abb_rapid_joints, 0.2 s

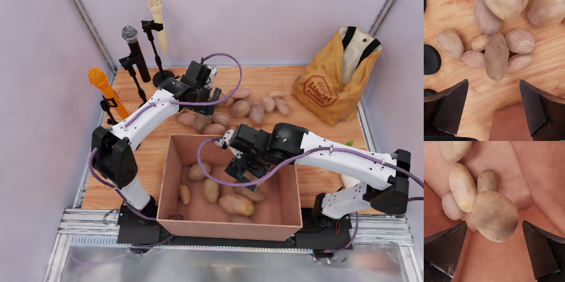R joints 70 78 77 -70 4 11, 98 -66 197, 19 28 -94, 85 -52 2, 90. L joints -33 94 84 -44 -12 -5, 358 117 185, 59 -13 -80, -36 -93 -12, 80. Camera -200 15 947, 48 6 -88, 3 -100 -5
T_ROB_R: MoveAbsJ [69.6,77.9,76.8,-70.1,4.0,10.7], vmax, fine, tool0;
T_ROB_R: g_MoveTo 89.6;
T_ROB_L: MoveAbsJ [-33.0,94.5,83.8,-44.4,-12.3,-5.4], vmax, fine, tool0;
T_ROB_L: g_MoveTo 80.2;

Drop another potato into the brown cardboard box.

T_ROB_R: g_MoveTo 91.1;
T_ROB_L: MoveAbsJ [-31.7,99.2,78.3,-34.8,-11.4,-5.5], vmax, fine, tool0;
T_ROB_L: g_MoveTo 79.3;
